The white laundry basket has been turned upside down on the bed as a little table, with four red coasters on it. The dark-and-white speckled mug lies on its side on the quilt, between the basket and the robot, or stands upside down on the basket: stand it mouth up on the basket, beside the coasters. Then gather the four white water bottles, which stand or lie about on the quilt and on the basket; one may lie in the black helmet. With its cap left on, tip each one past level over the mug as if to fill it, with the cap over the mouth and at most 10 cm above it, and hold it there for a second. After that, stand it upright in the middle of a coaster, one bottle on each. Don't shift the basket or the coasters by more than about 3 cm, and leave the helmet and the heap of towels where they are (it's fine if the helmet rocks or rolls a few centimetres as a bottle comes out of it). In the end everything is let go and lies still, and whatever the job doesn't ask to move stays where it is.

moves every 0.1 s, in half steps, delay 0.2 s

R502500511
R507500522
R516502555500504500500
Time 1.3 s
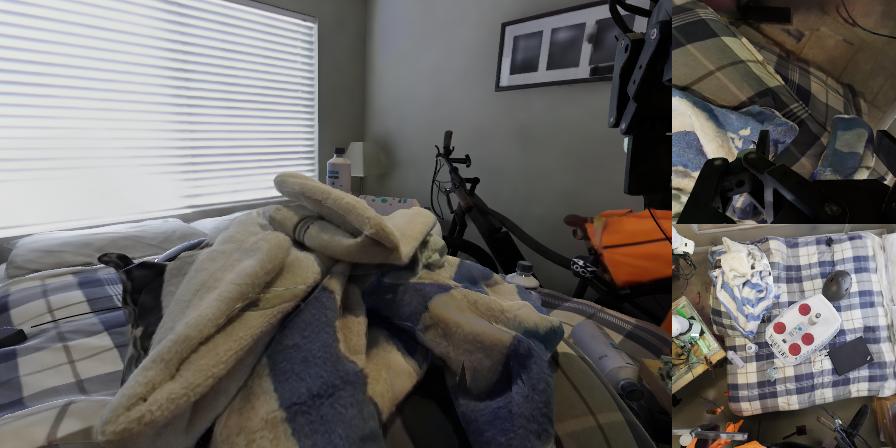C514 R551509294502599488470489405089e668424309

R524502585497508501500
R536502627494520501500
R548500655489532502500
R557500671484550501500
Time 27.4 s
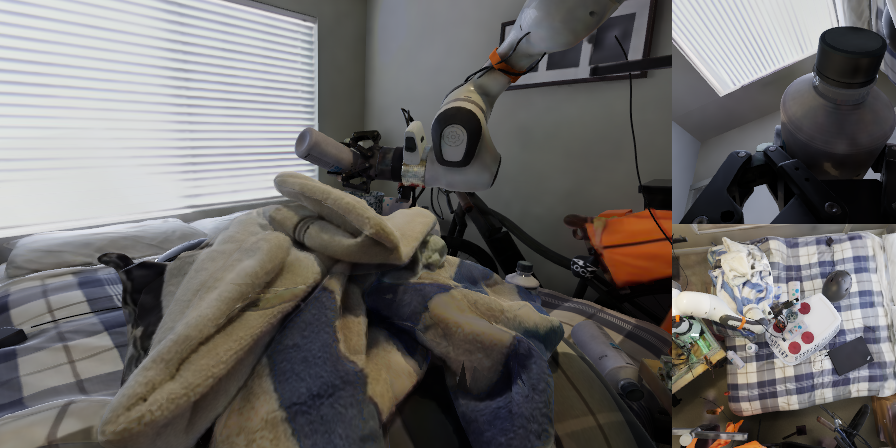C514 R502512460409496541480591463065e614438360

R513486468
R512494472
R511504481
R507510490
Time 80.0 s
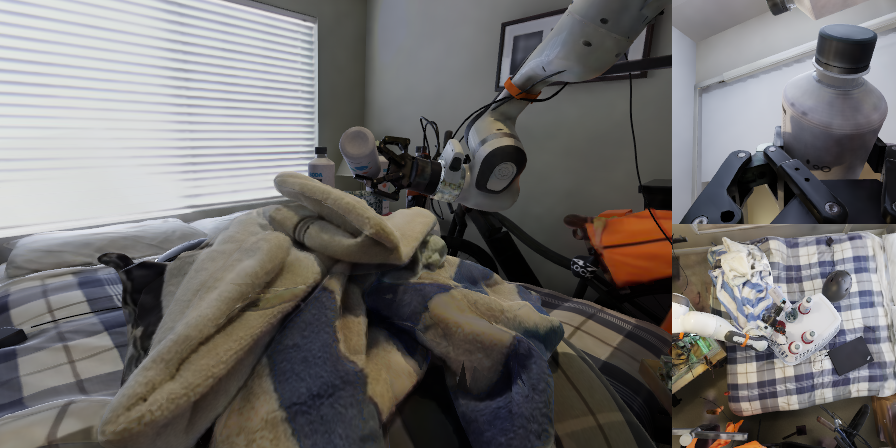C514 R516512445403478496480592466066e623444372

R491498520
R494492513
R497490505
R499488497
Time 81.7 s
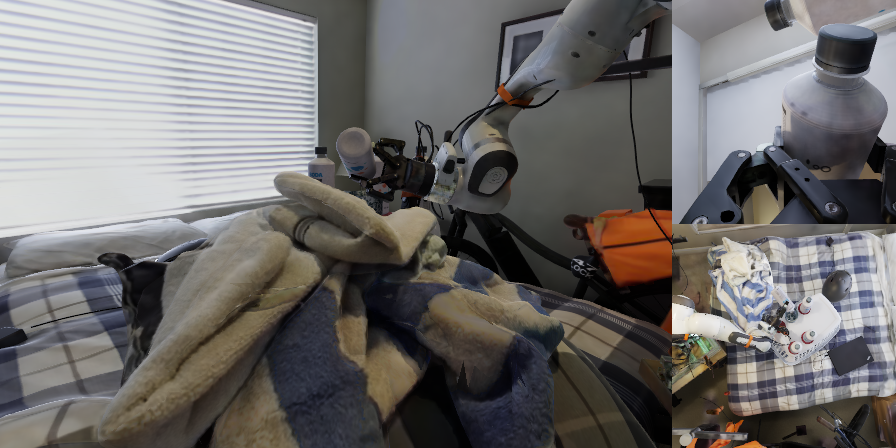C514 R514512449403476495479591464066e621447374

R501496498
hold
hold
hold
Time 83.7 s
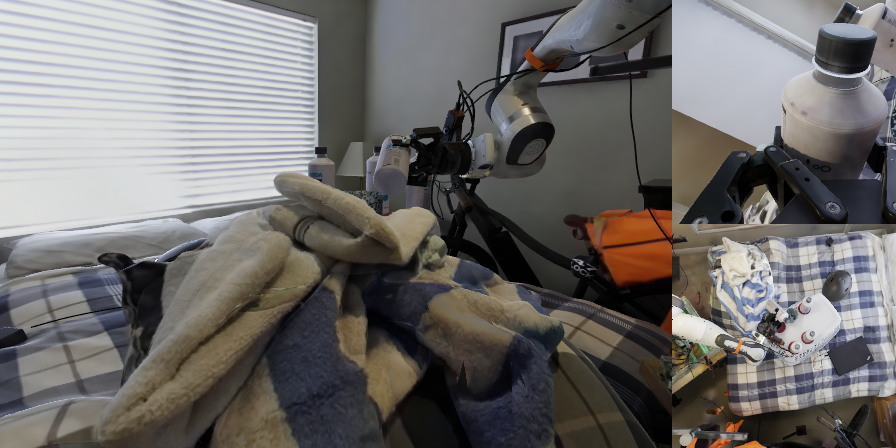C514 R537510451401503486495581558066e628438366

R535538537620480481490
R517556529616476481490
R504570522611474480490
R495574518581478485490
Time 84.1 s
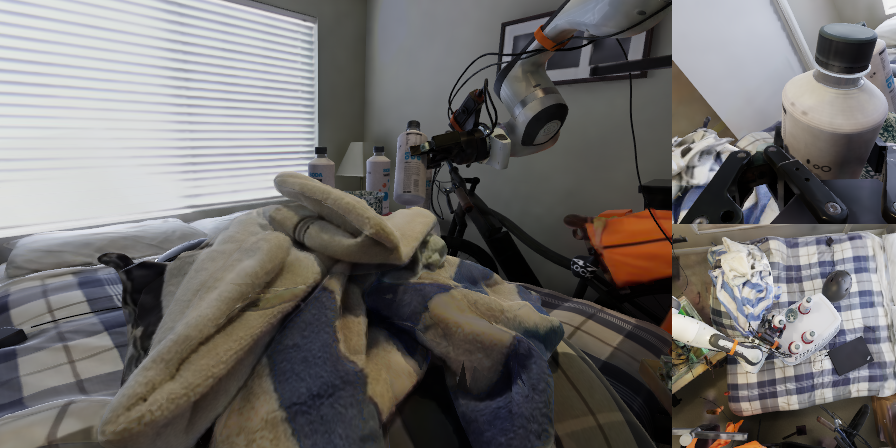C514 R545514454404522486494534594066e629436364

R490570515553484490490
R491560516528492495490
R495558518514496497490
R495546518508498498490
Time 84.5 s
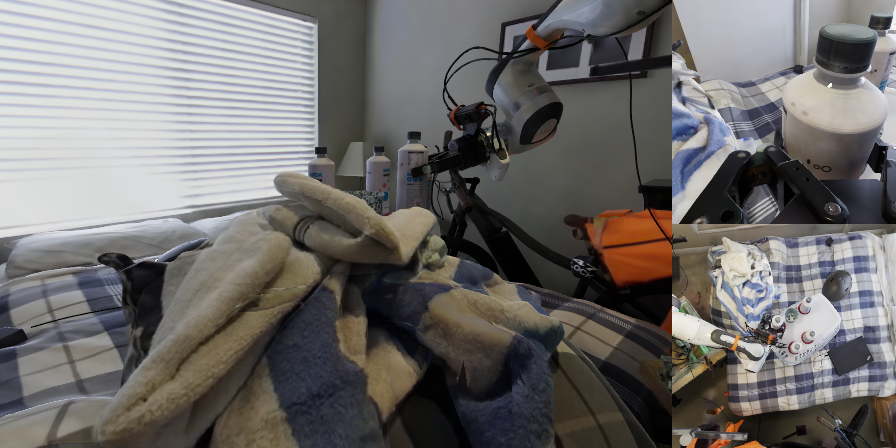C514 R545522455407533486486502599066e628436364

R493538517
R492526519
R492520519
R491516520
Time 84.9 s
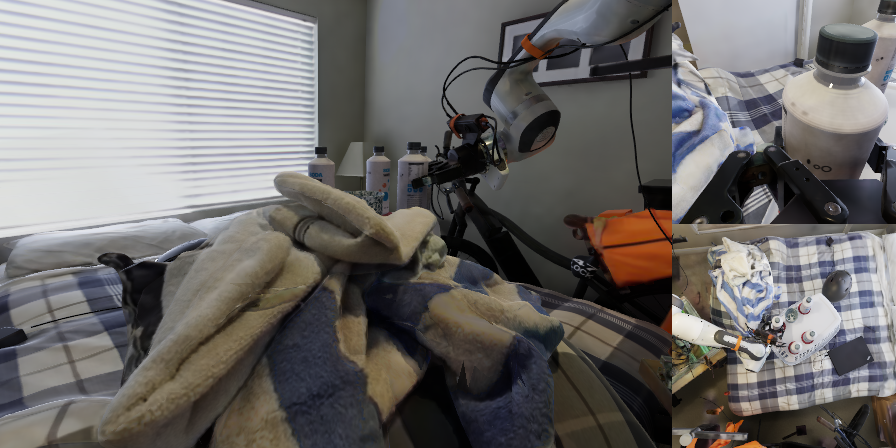C514 R546526454407534486485500599066e627438366

R491514520
R491514520
R491514520
R490512518
R490510515
R490506510
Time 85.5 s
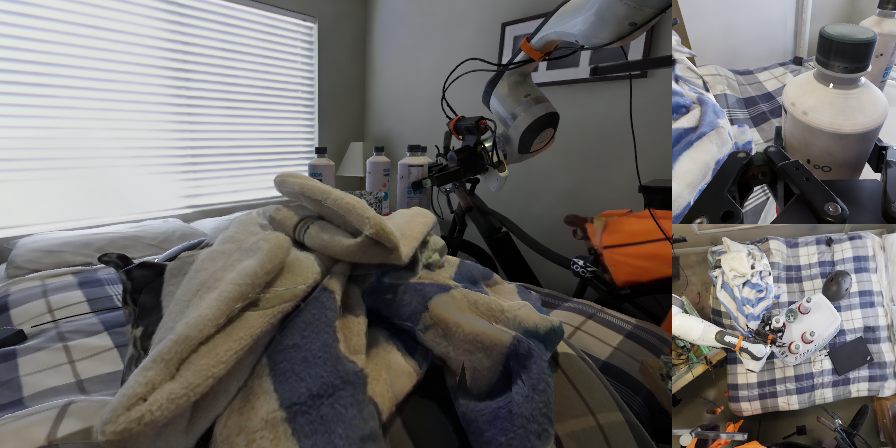C514 R546528455407534486485499599066e627438367

R494500505
R496496502
R499496502
hold
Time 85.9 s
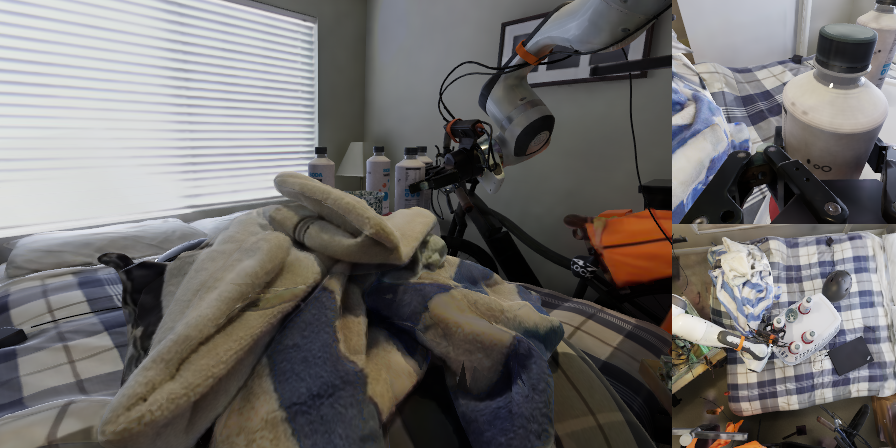C514 R545529457407535486484498599066e626440368

hold
hold
hold
hold
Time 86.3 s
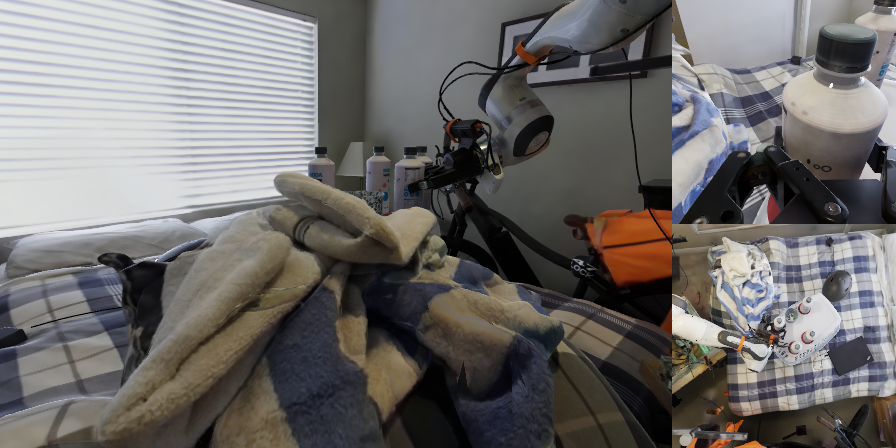C514 R544529457407534486485499599066e626440368

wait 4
R501498498500502500523
R501500498500500500523
R502500497500500500523
R502502497500500500516
R507498497500500500506
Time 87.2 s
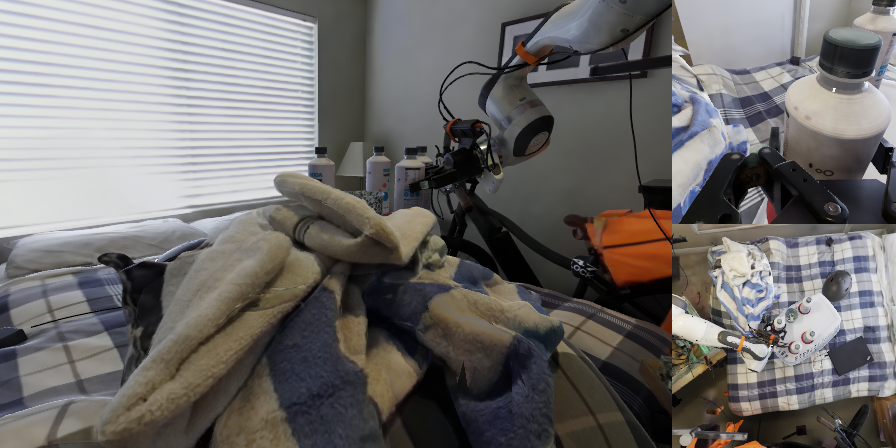C514 R544528457407534487485499599082e626440368

R511496498
R527490499
R542484500
R583468504
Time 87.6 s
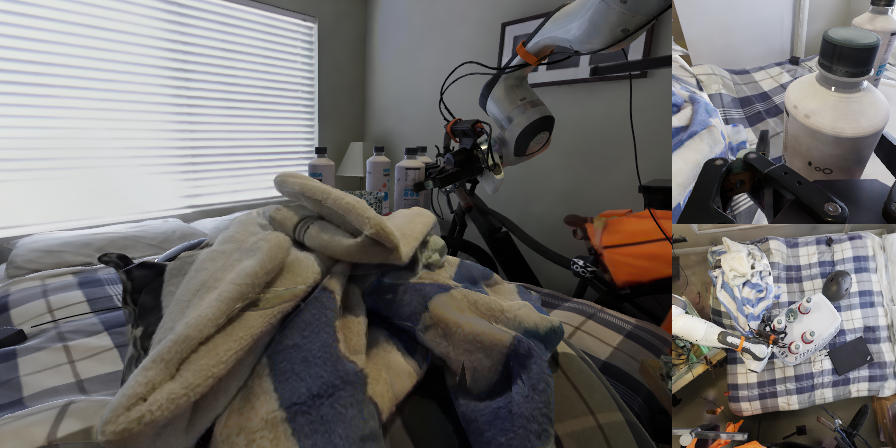C514 R545528458407534487486498599089e627439368

R617454503
R634442500
R633434497
R594426490497496498500
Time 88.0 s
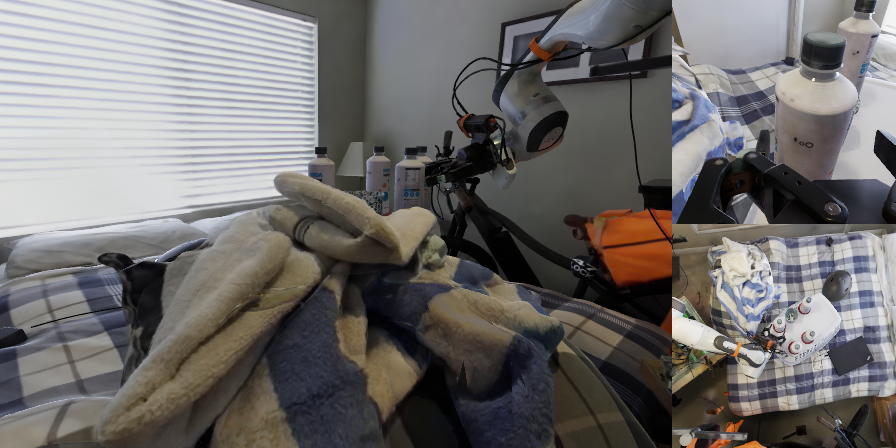C514 R558523462406533489487497599089e631438367

R556420483495494497500
R520416478493494495500
R504414476493494495500
R502430480493494495500
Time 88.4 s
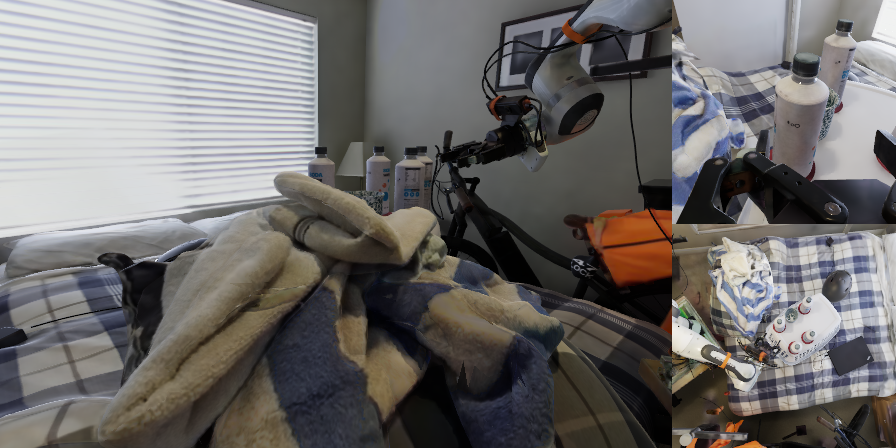C514 R570512463406532490488495599089e636435364

R503446482493494495500
R503472485492494494500
R503490485492494494500
R504502488492494494500
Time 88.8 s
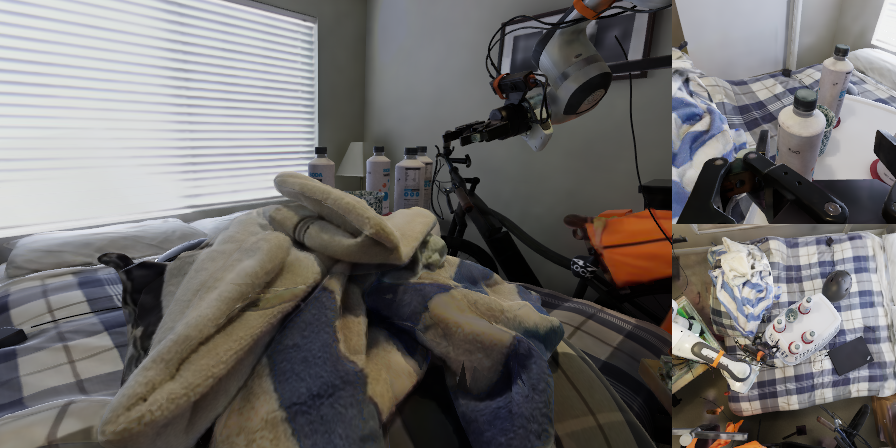C514 R570501462406532490488495599089e637432360

R504504488495494494500
R504504488495494494500
R504504488495494494500
R503502492493496495500
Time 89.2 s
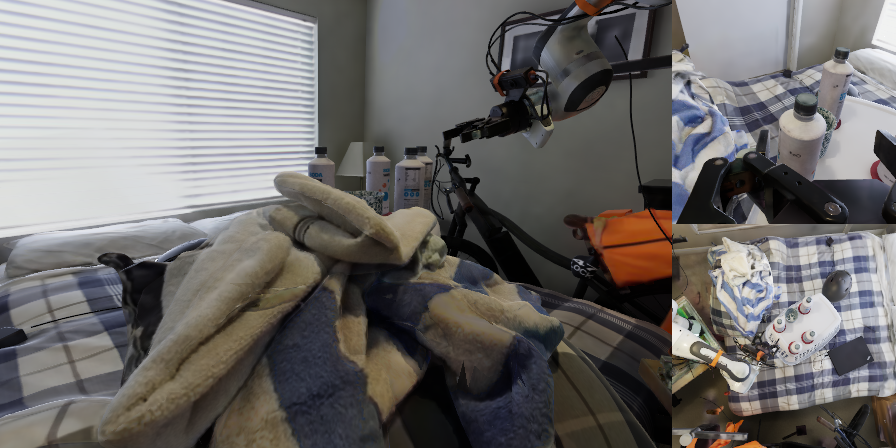C514 R570501461406532489487496599089e637431359

hold
hold
hold
hold
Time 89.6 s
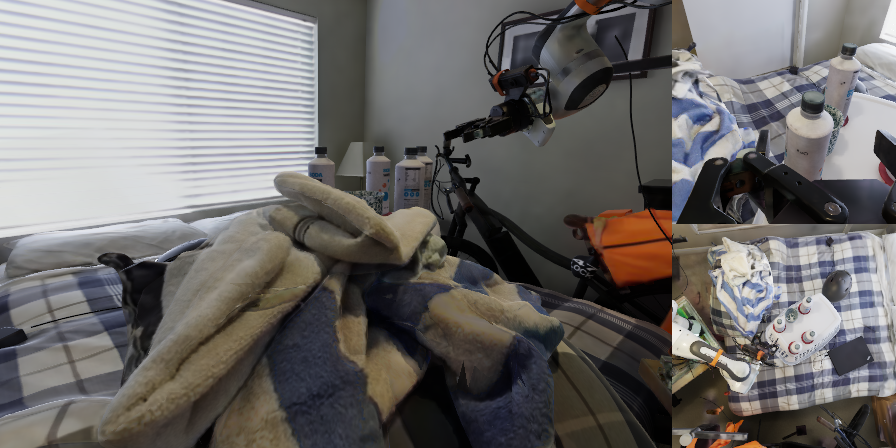C514 R570501460407534487485499599089e637431359

R499504502
R499504502
R499504502
hold
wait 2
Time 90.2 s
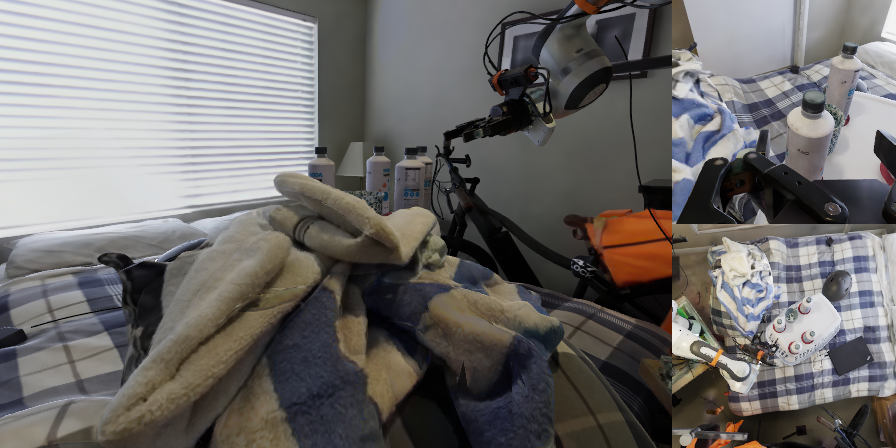C514 R570501460407534486485500599089e637432359

hold
hold
hold
hold
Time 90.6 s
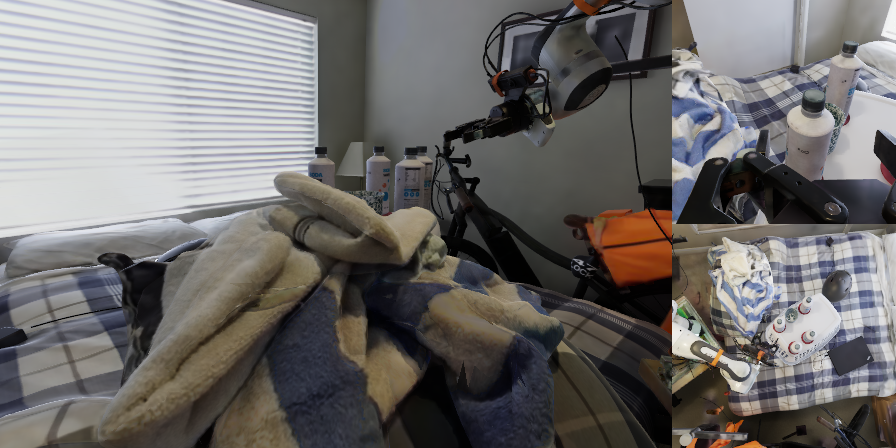C514 R570502460407534486485500599089e637432359

hold
hold
hold
hold
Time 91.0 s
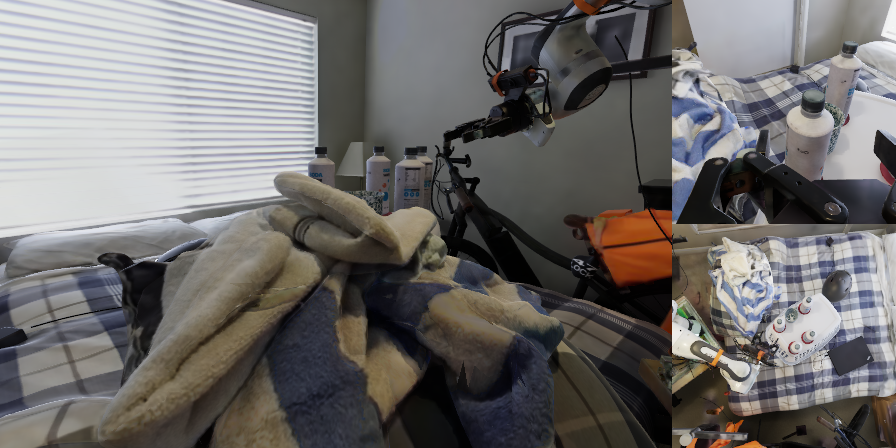C514 R570502460407534486485500599089e637432359

hold
hold
hold
hold
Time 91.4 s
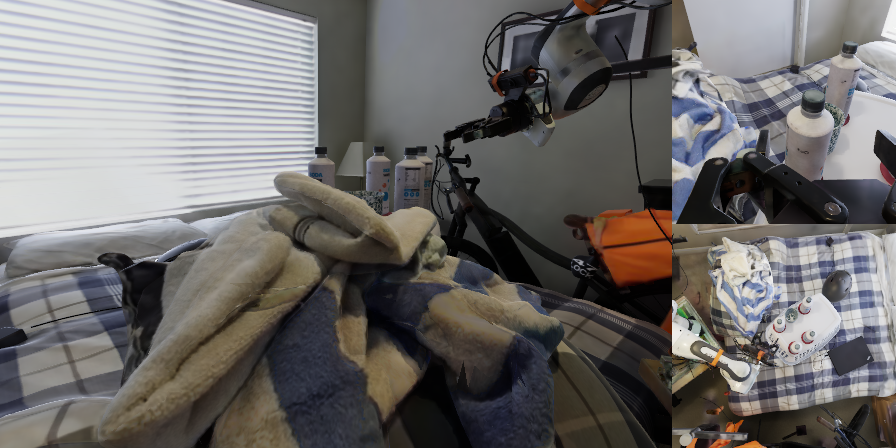C514 R570502460407534486485500599089e637432359

hold
hold
hold
hold
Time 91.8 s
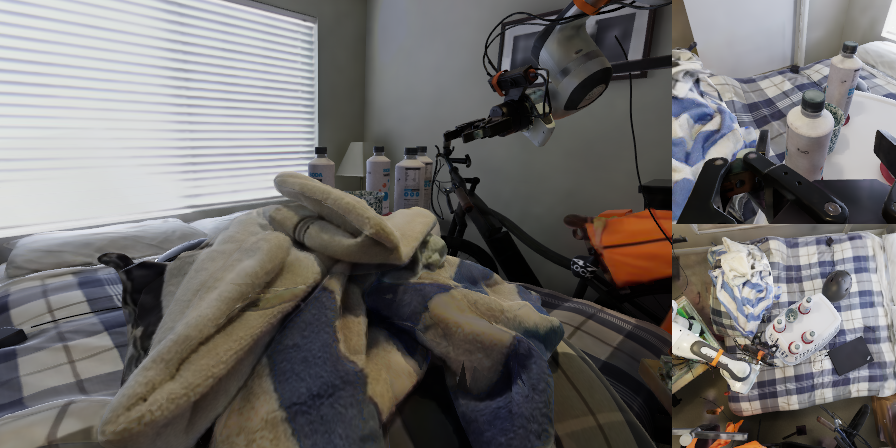C514 R570502460407534486485500599089e637432359

done
